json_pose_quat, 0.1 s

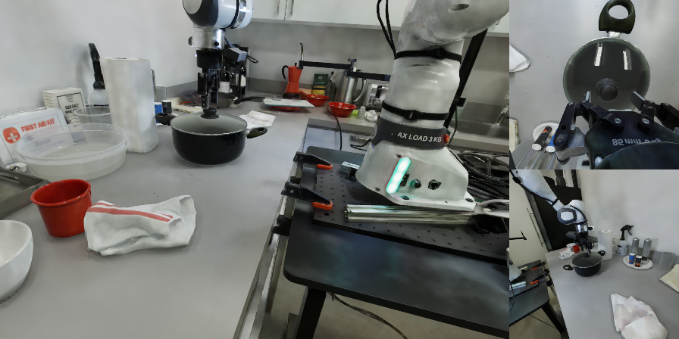R 511 -192 161, -1 0 -100, -10 100 0, 89. Camera 181 562 352, 19 -87 -45, -96 -25 7
{"arm": {"position": [0.511, -0.192, 0.161], "rotation": [0.007, 0.048, -0.999, -0.002], "gripper": 0.089}}

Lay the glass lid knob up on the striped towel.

{"arm": {"position": [0.512, -0.191, 0.147], "rotation": [0.000, 0.048, -0.999, 0.000]}}
